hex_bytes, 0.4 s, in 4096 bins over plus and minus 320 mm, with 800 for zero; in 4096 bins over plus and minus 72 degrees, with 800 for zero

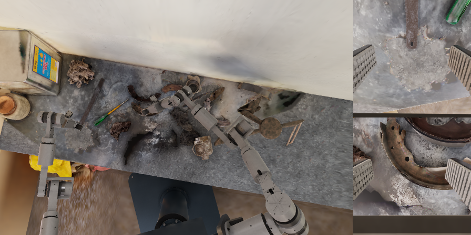R -151 1394 193, -43 90 3, 78 35 51, 78. L -554 1377 112, -1 100 1, 90 1 -43, 78. Camera 1488, -1 99 10, 100 1 0

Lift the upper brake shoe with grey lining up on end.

7DAB985C190E87BC8B001800800800800800800007
